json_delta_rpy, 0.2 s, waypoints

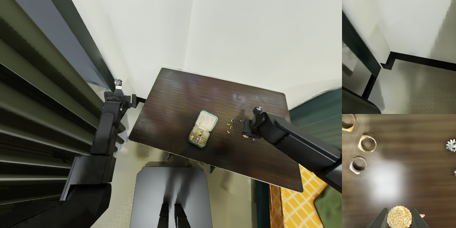R 420 -362 80, 6 -5 -100, -31 -95 3, 20. L 605 280 132, 83 11 -55, 2 -99 -17, 99. Base. Camera 215 27 643, 48 -1 -88, 1 -100 2

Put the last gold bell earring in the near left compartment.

{"right": {"position": {"x": -14.1, "y": 49.4, "z": 0.0}, "rotation": {"roll": -0.1, "pitch": -1.1, "yaw": -1.9}, "grip": 0.17}, "left": {"position": {"x": -0.3, "y": 0.3, "z": -0.8}, "rotation": {"roll": 0.1, "pitch": -0.1, "yaw": -0.1}}}
